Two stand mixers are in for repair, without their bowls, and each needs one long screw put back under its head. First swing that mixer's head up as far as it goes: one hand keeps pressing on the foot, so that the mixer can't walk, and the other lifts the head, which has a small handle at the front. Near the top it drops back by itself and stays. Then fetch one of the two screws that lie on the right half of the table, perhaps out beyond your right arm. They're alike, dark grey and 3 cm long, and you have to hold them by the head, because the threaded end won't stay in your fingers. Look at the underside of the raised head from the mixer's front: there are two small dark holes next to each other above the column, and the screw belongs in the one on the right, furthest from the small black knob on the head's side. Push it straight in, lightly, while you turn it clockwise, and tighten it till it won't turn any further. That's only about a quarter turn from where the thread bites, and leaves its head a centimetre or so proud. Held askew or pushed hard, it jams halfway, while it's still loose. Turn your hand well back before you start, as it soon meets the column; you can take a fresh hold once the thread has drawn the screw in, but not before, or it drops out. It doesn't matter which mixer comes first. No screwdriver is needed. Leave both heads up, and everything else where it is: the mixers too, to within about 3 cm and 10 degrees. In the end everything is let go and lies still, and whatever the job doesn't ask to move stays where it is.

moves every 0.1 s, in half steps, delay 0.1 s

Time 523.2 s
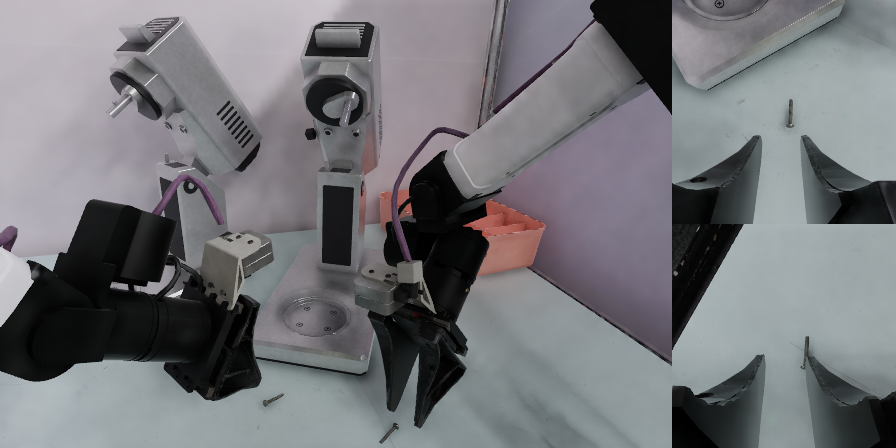C522 R518588334454564438426510566030 L477583347557554562573500432026

R490480526512506514500 L517518499501506498500
R490478526512506514500 L514512502
R490476526513506512500 L514506502
R490474526511506512500 L514506502
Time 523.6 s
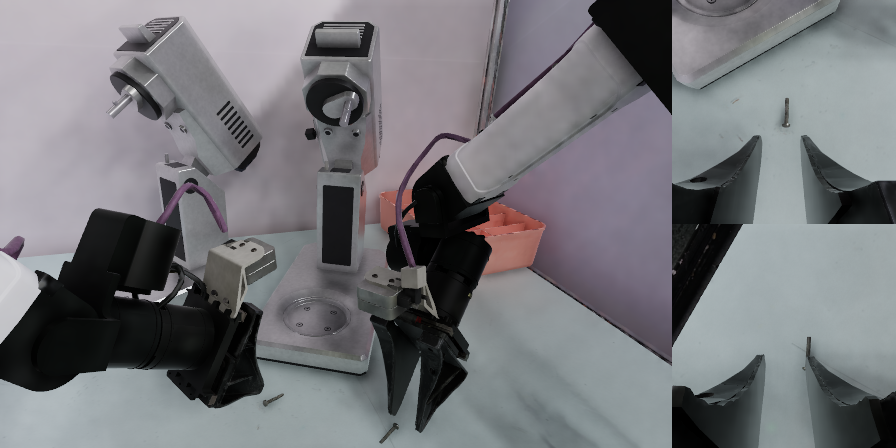C522 R518589334453563439426509566030 L478584346558554561573500432026

R492474527511506512500 L514508502
R492472527511506512500 L514508502
R491474524511504512500 L513506500
R492482519508502509500 L511500499
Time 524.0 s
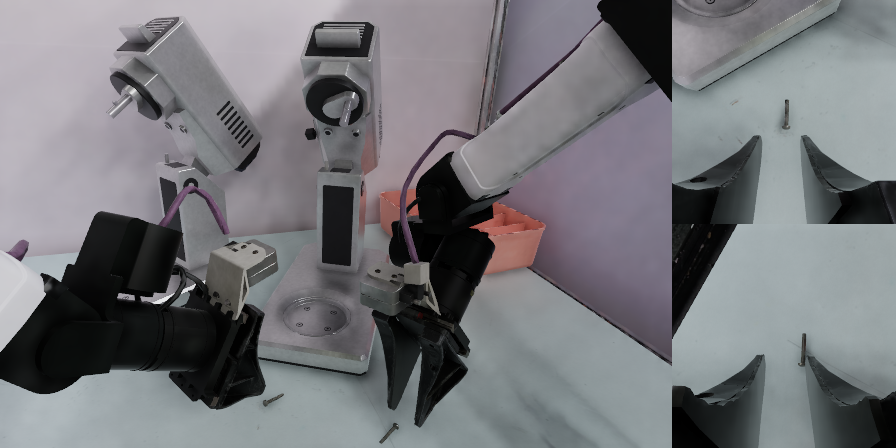C522 R517587335450564441427506568030 L478585347558554561573500431026

R493492510505500504500 L508496500
R496498507 L504496501
R496498507
R496498505
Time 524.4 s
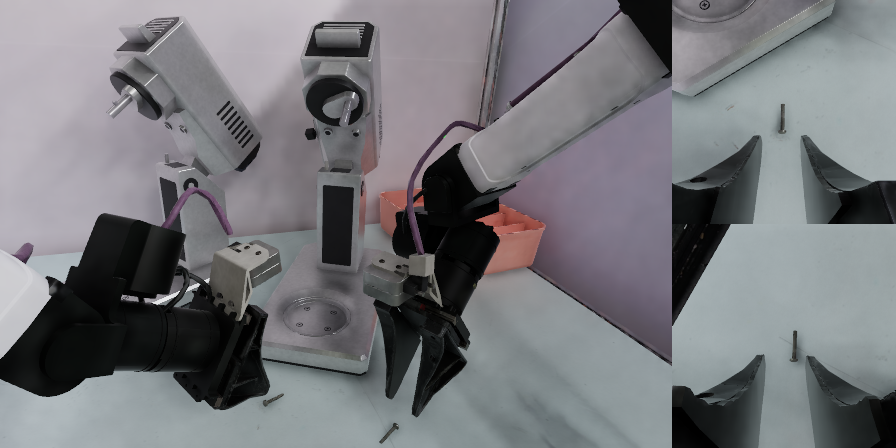C522 R517586337448564443427502568030 L480585347559553561572500430026

R496500505
hold
hold
hold
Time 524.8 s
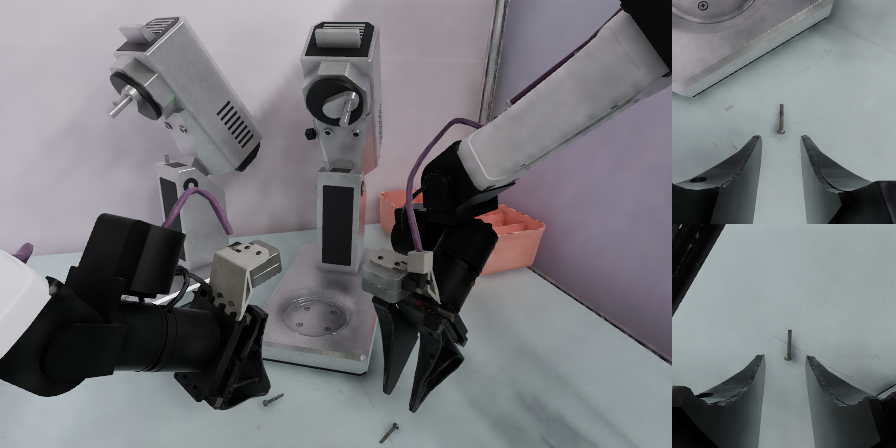C522 R516585337448564443427501568030 L480585346560553561571499430026

hold
hold
hold
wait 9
R502508501500502500500 L501506502
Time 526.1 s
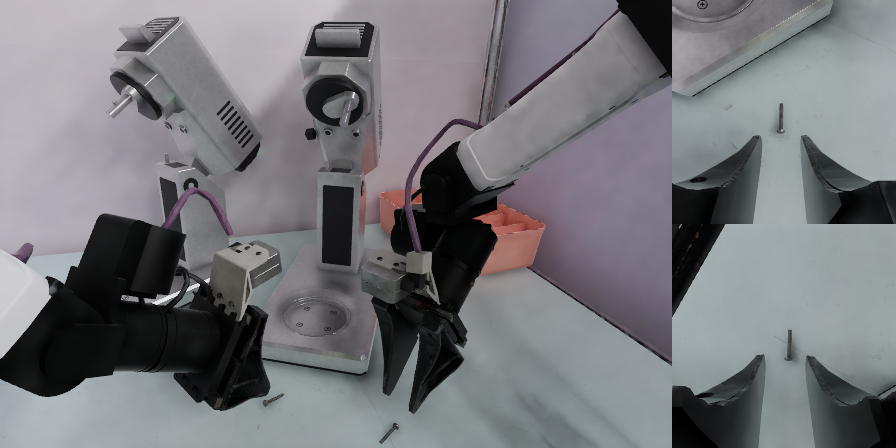C522 R516585337448564443427501568030 L480585346560553560571499430026

R501514502 L505512506
R499528502500506500500 L508524509502502499500
R501538498498508499500 L511524514504504499500
R504540495496510499500 L514516517507506496500
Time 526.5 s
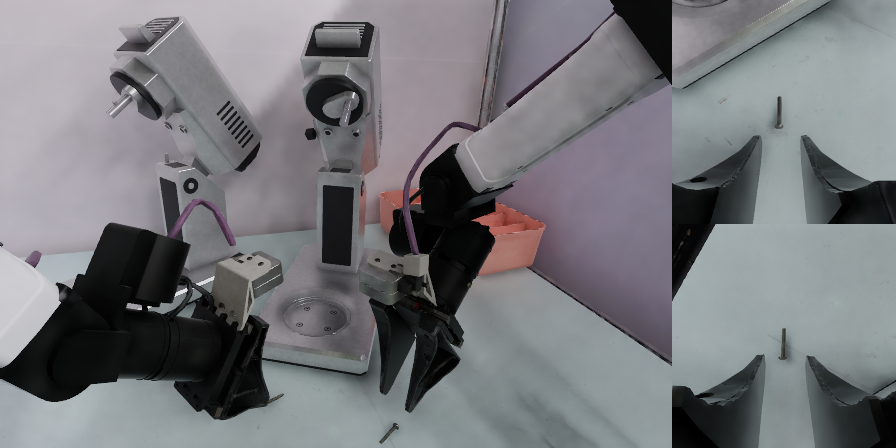C522 R515587339447564445428500569030 L479589346559556558571498430026

R507538492496508499500 L514508517509506497500
R505532491496506499500 L513498519512506495500
R505528491 L511496518514504496500
R505522491 L512490516512504495500
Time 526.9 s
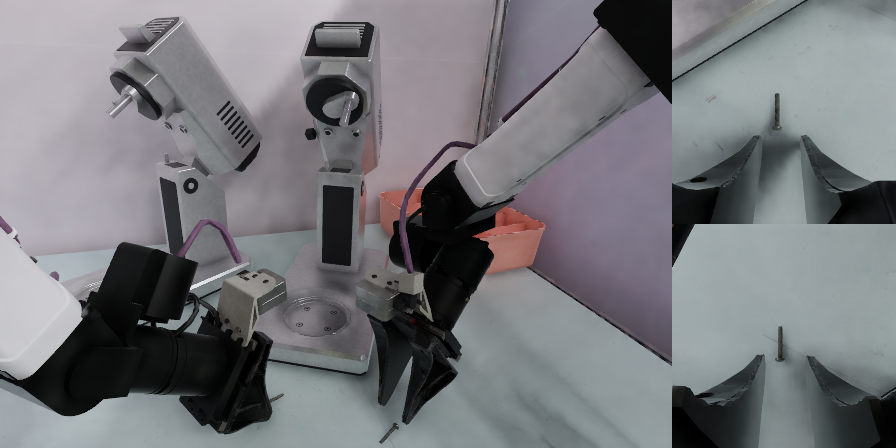C522 R515591339446565446430500571030 L480594346559557557571497429026

R508522488 L508492515512502495500
R508524486 L507498511509502497500
R511522484 L506500508509502497500
R511520484 L505502504507502498500
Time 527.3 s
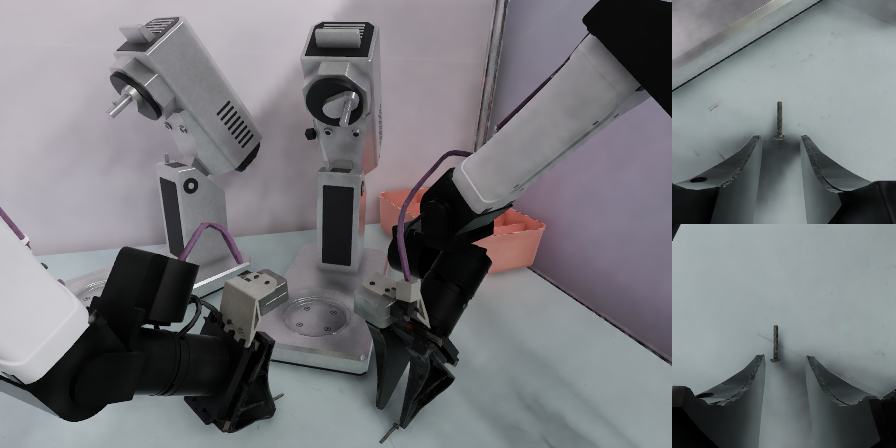C522 R515593340445565447430500572030 L481594348560555558570498429026

R510516486 L502504501
R510512486 L501504498
R510512486 L501504496
R511510484 L499504496
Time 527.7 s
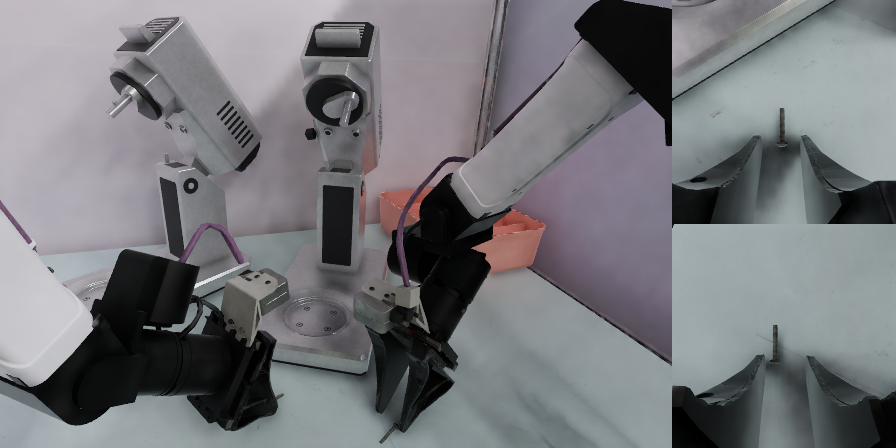C522 R515595340445565447430500572030 L481594349561553559570499429026

R511510484 L499504496
R511508484 L500504494
R511508483 L500504494
R510506486 L498504493
